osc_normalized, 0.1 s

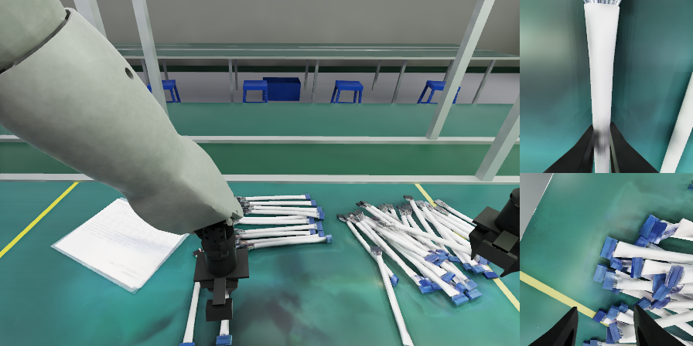R 468 -382 124, 0 0 -100, 82 57 0, 44. L 476 129 23, 1 -1 -100, -8 100 -1, 12. Base. Camera 151 58 532, 84 0 -54, 0 -100 0

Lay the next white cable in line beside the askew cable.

[0.000, 0.000, 0.000, 0.000, 0.000, 0.000, 0.03, -0.005, -0.002, -0.018, 0.003, 0.005, -0.003, 1.00, 0.000, 0.000, 0.000]
